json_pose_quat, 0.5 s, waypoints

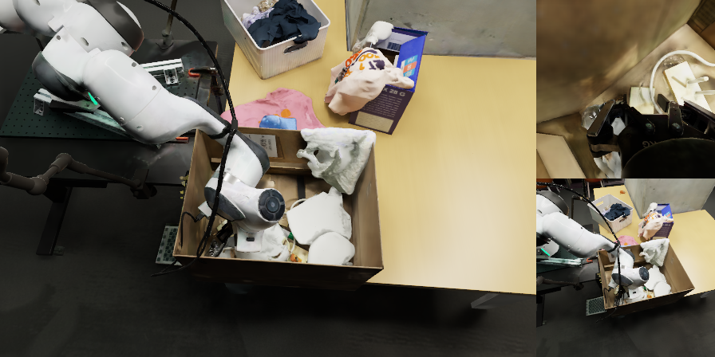R 465 -383 31, -39 15 -91, 57 81 -12, 70. Camera 621 -731 1046, -5 46 -89, 99 10 0
{"arm": {"position": [0.465, -0.383, 0.031], "rotation": [0.215, -0.308, -0.927, -0.007], "gripper": 0.070}}

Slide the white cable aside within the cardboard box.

{"arm": {"position": [0.476, -0.368, 0.041], "rotation": [0.157, -0.189, -0.969, -0.011]}}
